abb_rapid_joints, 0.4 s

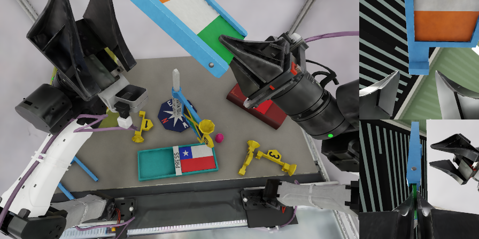R joints 62 63 93 -6 8 105, 148 -38 651, 56 72 40, -4 51 -86, 4. L joints -24 77 80 76 41 80, 200 126 679, -13 -66 74, 81 -50 -30, 60. Camera -33 32 816, 45 -3 -89, -7 -100 -1
T_ROB_R: MoveAbsJ [61.5,63.0,93.3,-6.1,8.2,105.4], vmax, fine, tool0;
T_ROB_R: g_MoveTo 3.8;
T_ROB_L: MoveAbsJ [-24.4,77.0,80.2,76.1,41.5,80.3], vmax, fine, tool0;
T_ROB_L: g_MoveTo 59.8;

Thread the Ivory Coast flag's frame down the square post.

T_ROB_R: MoveAbsJ [61.2,62.8,92.7,-7.0,9.3,106.2], vmax, fine, tool0;
T_ROB_R: g_MoveTo 0.0;
T_ROB_L: MoveAbsJ [-24.3,77.4,80.0,73.6,41.4,81.0], vmax, fine, tool0;
T_ROB_L: g_MoveTo 60.3;
